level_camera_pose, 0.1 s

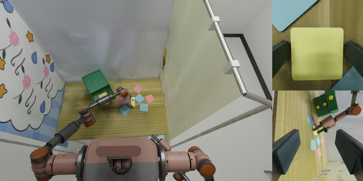R 148 1193 180, -65 28 71, 7 -90 43, 47. L -16 1357 538, 34 94 -2, 4 -4 -100, 78. Camera 1373, 2 90 44, 100 -2 0
R537798295435528571507410543047 L496839385534594498504496400078

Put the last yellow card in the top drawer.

R536798295435528570508410543047 L496839384534594497504496400078
